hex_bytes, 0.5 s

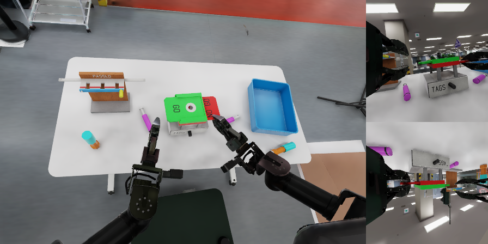R 257 734 356, -64 -1 76, 0 -100 -2, 8. L 7 699 305, 11 2 99, -12 99 0, 35. Camera 850, 15 91 40, 99 -16 0

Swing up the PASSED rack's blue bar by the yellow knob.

84D7FF830800800800FFF65A7BF84B7E07B08F09F1
